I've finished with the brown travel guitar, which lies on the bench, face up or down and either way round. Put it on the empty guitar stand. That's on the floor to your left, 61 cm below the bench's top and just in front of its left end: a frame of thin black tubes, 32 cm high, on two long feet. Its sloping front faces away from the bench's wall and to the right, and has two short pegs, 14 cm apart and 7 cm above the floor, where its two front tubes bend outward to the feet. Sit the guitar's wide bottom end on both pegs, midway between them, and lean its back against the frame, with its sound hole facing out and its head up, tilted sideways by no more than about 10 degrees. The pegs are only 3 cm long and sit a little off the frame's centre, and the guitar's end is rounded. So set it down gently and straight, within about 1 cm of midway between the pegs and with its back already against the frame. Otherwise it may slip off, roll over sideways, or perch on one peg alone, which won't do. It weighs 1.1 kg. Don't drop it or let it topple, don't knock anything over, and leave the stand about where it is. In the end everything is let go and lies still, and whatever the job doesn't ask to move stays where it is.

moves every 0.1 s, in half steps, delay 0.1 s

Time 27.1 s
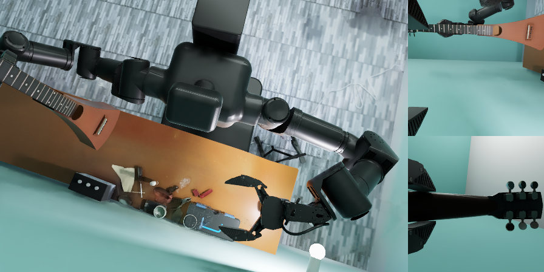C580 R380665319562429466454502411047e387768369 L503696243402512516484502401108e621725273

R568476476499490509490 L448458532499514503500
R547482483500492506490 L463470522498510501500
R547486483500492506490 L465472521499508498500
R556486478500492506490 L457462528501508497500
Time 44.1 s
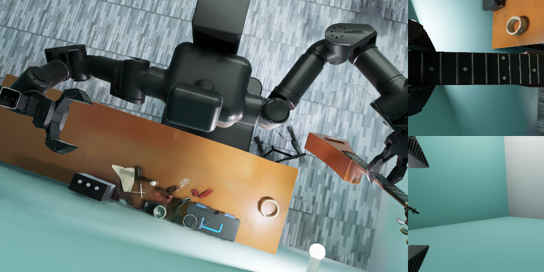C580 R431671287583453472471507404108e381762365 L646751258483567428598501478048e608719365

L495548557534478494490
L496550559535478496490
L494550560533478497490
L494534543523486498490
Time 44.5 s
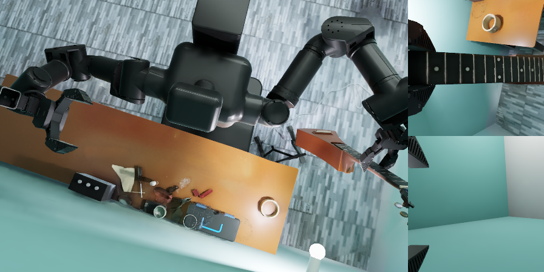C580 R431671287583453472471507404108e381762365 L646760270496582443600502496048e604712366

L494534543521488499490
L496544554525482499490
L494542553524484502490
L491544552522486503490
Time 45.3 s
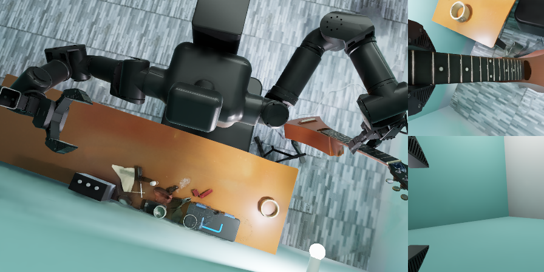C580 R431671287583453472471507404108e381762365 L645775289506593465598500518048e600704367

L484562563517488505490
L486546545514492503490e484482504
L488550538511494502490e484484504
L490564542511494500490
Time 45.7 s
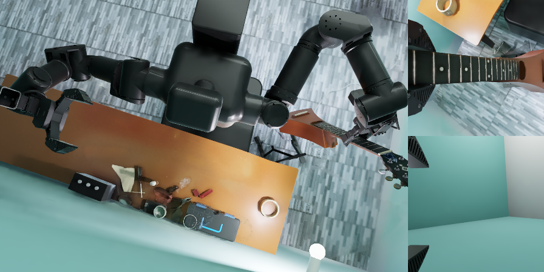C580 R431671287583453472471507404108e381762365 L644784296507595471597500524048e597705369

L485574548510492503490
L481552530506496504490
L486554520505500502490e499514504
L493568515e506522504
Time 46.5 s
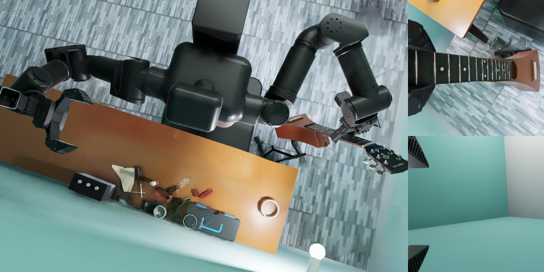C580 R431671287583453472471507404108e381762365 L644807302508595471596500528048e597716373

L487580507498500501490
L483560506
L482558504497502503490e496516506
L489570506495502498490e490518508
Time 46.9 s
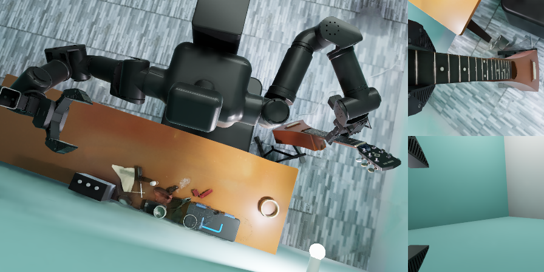C580 R431671287583453472471507404108e381762365 L644819301509594467596501528048e596724375

L489576510496500499490
L480560509
L480550503497502503490
L488546502496502499490e500498500
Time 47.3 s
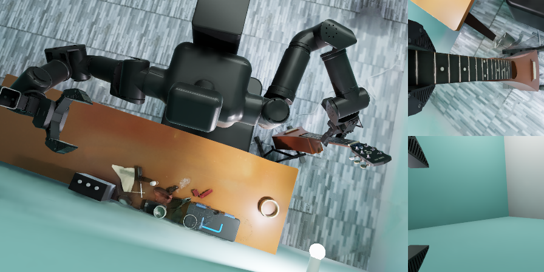C580 R431671287583453472471507404108e381762365 L644831301511592462596500528048e595728376

L489542506497500499490e505486496
L484536510501502502490
L484530510501504502490
L489524504
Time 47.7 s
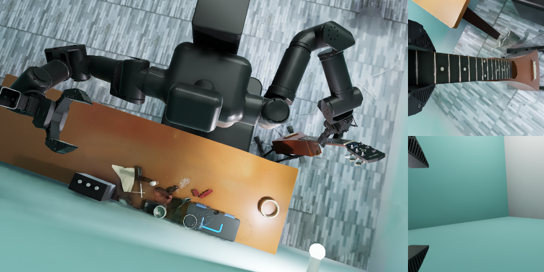C580 R431671287583453472471507404108e381762365 L644837302512590459596500529048e595728376

L487520500501502502490e514480491
L487518500e519470487
L486516507503502501490
L488518508
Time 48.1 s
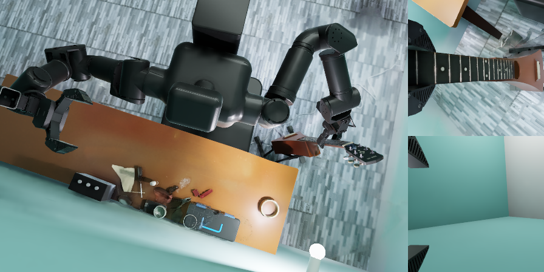C580 R431671287583453472471507404108e381762365 L644840301513590458596500529048e597726375

L489516504500502500490e513480489
L488514502e518472485
L486510509
L487508511505502502490
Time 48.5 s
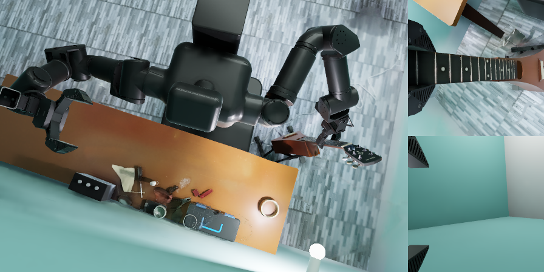C580 R431671287583453472471507404108e381762365 L644842301513589456596500529048e598724374

L489506504
L488506502
L487506505
L489504504
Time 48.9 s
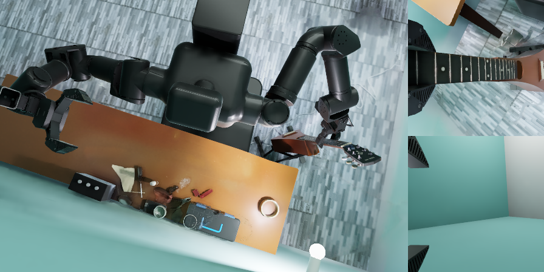C580 R431671287583453472471507404108e381762365 L643842302513589457596500528048e598724373

L494502500
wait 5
L501502497
L501506496
L502510493
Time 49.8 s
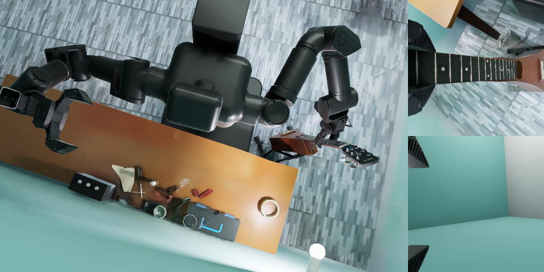C580 R431671287583453472471507404108e381762365 L642843301512590457596500528048e600723372

L502510495e521484482
L501510497e524478479
L503510501501502502490
L504512505
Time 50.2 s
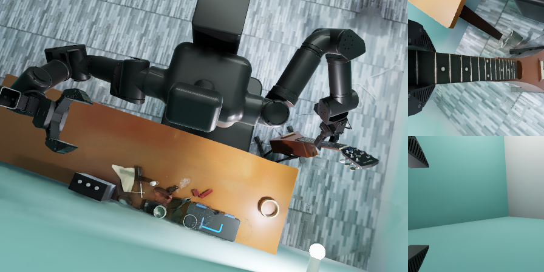C580 R431671287583453472471507404108e381762365 L643844300512590457596501527048e603722370

L504508499
L502508493e514494486
L502510493e517492483
L502510499
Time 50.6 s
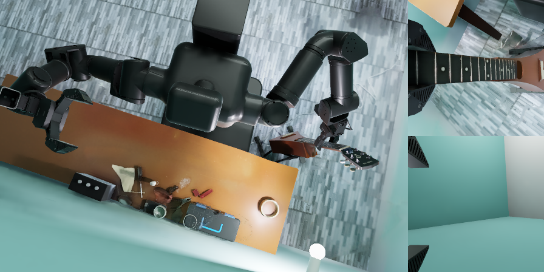C580 R431671287583453472471507404108e381762365 L643846298511589457596501527048e605722368

L503510501502502499490
L503510497
L504510494
L502510495
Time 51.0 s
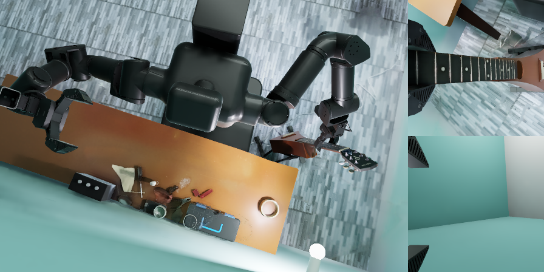C580 R431671287583453472471507404108e381762365 L643848297511590457597501526048e607722367

L503508497e511498490
L503508497e513498489
L503510497499502503490
L503510497
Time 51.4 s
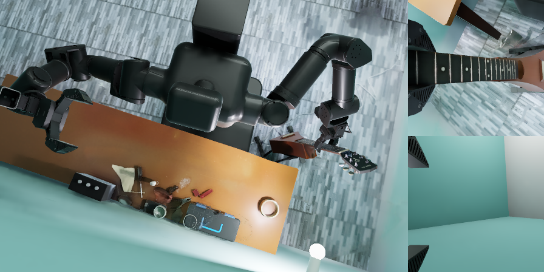C580 R431671287583453472471507404108e381762365 L644849297510590457597501525048e608722365

L501508496
L502508493
L502510493
L502512495
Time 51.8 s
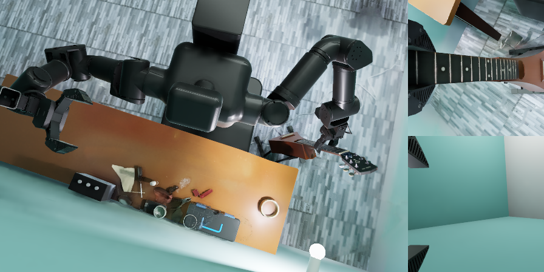C580 R431671287583453472471507404108e381762365 L644850295510590457597502525048e610724364

L503510497
L502508495
L502510495
L502510495500502500490
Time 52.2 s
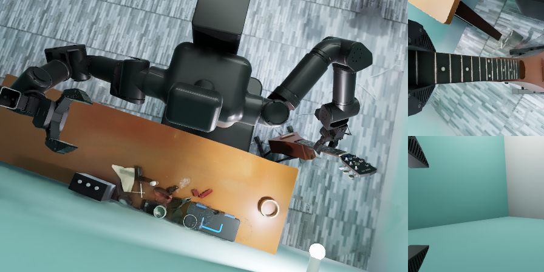C580 R431671287583453472471507404108e381762365 L644852294510590457597502525048e611725363

L502508495
L502508495
L502510493
L502512493
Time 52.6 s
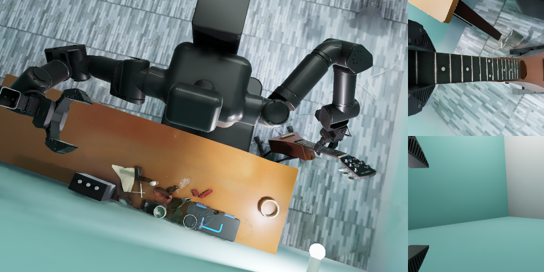C580 R431671287583453472471507404108e381762365 L645854293509590457597502524048e611727363

L501510496
L501510497
L502510495
L502512495
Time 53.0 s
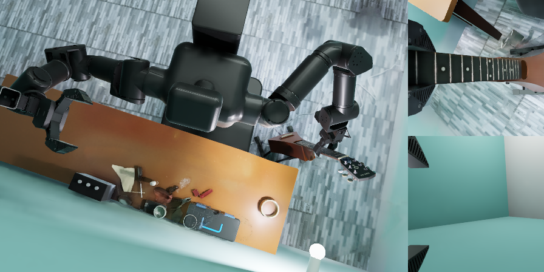C580 R431671287583453472471507404108e381762365 L645855292509590457597502524048e612728362

L502510495
L502510495
L502510495
L502510495
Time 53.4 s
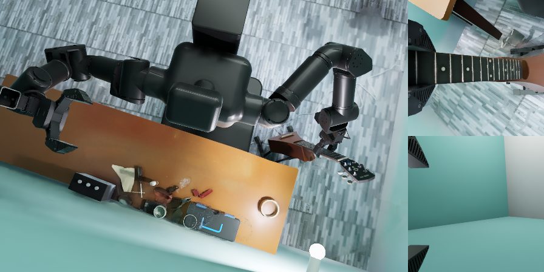C580 R431671287583453472471507404108e381762365 L645857291509590457597502524048e613730361

L501510496
L501510496
L501510496
L502512495
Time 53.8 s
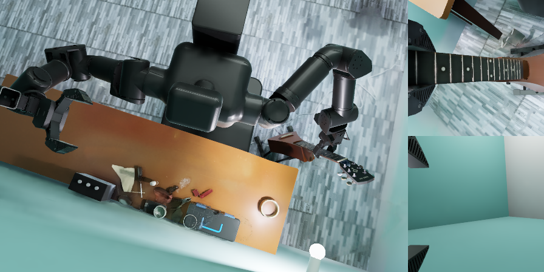C580 R431671287583453472471507404108e381762365 L646859291509590457597502524048e614732360

L502510495
L501510496
L501510497
L501512497
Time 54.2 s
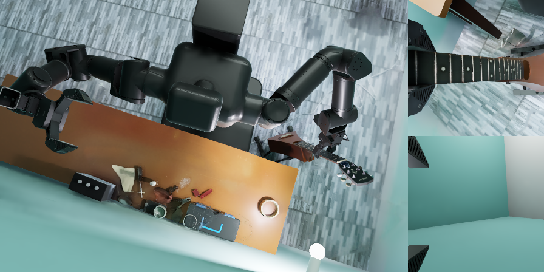C580 R431671287583453472471507404108e381762365 L646861290509590457597502524048e614733360

L501510497
L499510498
L498510501
L500508500
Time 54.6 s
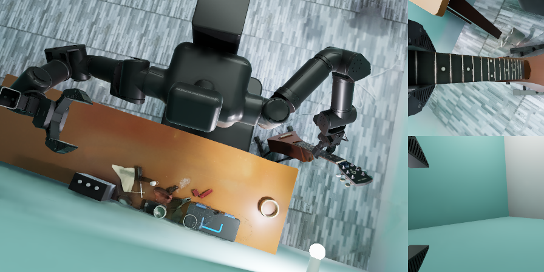C580 R431671287583453472471507404108e381762365 L646863290509590457597502524048e614735359

L501508502
L499510503
L499512503
L499512503
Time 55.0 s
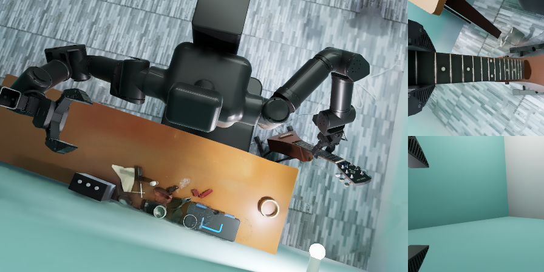C580 R431671287583453472471507404108e381762365 L646864291509590457597501524048e614736359

L499510503
L496510501
L496512501
L499512503
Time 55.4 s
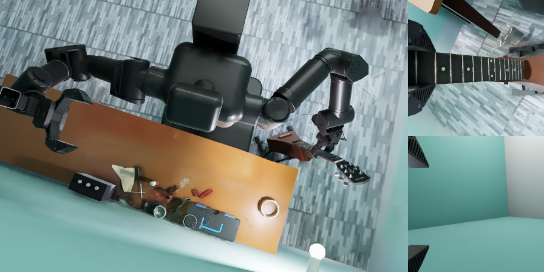C580 R431671287583453472471507404108e381762365 L646866291510589456597501524048e614737359

L497514510e504502494
L500500500500500500490
L500500500
hold
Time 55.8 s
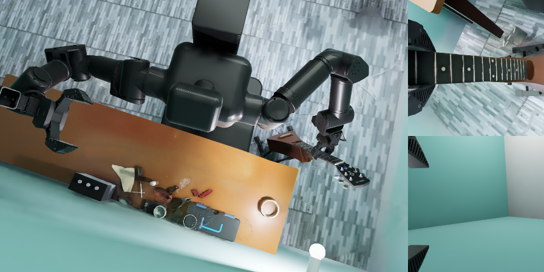C580 R431671287583453472471507404108e381762365 L646866290510589455597501524048e615737359

hold
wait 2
L495502504499500498490
L488502508
L490502508499500498534
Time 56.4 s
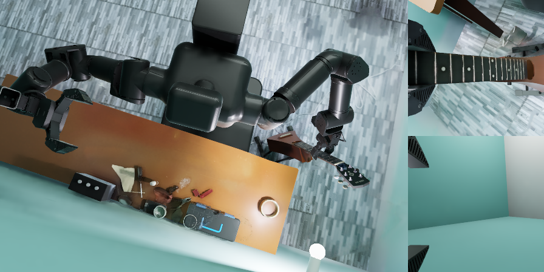C580 R431671287583453472471507404108e381762365 L645866289510589455597501524048e615737359

L494502508500500500534
L494504508501500502530
L493504511503500501513
L495504510
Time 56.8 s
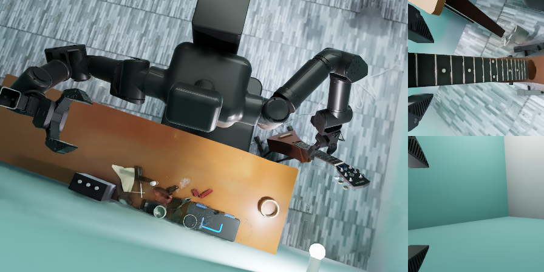C580 R431671287583453472471507404108e381762365 L645865289511588454597500524080e614737359

L494506508
L496504508
L498502505
L499502503501500502528
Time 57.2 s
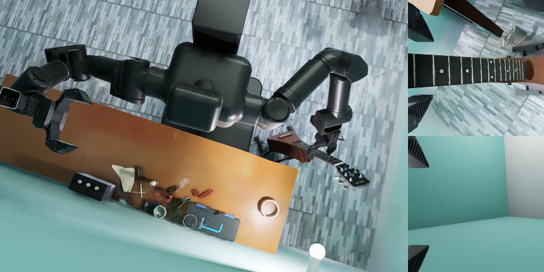C580 R431671287583453472471507404108e381762365 L645866290511589455597500524080e614737359

L499502503501500502527
L501500502500500500521
L500500500500500500508
hold
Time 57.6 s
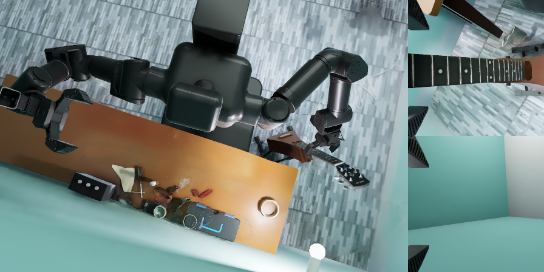C580 R431671287583453472471507404108e381762365 L644866290510589455597501524108e614737360

hold
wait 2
L497490514
L490480527
L486466545
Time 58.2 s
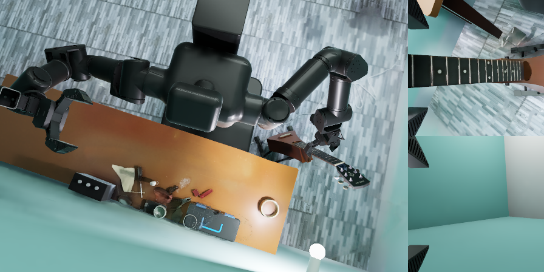C580 R431671287583453472471507404108e381762365 L644864294510589455597501524108e612734362

L483456553
L484454561
L483452559
L483452559
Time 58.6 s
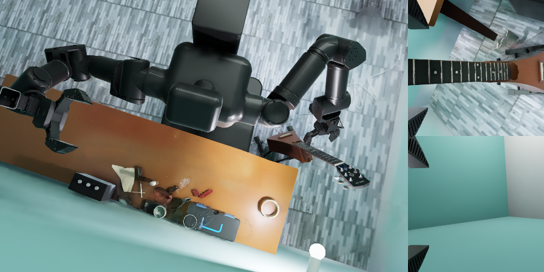C580 R431671287583453472471507404108e381762365 L640855305510589455597501524108e606724367

L483452559e473430508
L491472535e490454497
L495494517
hold
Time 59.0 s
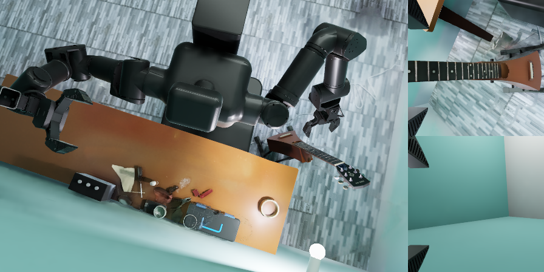C580 R431671287583453472471507404108e381762365 L638849313511589455597500524108e602715369

hold
hold
hold
hold
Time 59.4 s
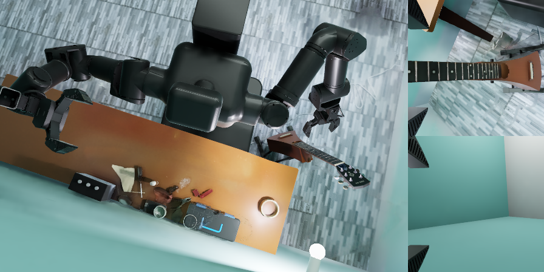C580 R431671287583453472471507404108e381762365 L638849313510589455597501524108e602715369

hold
hold
hold
hold
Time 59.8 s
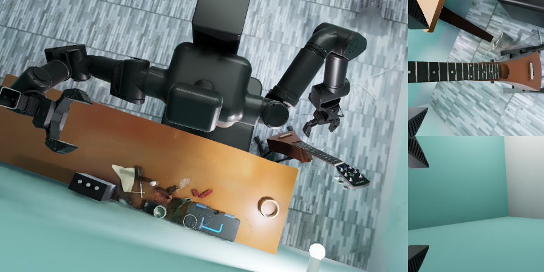C580 R431671287583453472471507404108e381762365 L638849313510589455597501524108e602715369

hold
hold
hold
hold
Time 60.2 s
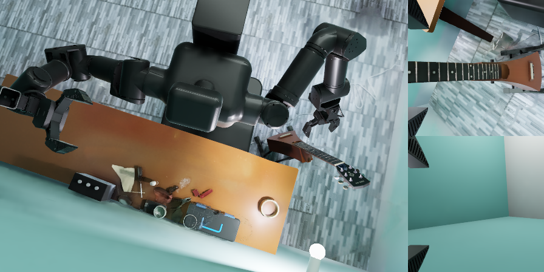C580 R431671287583453472471507404108e381762365 L638849313510589455597501524108e602715369

done
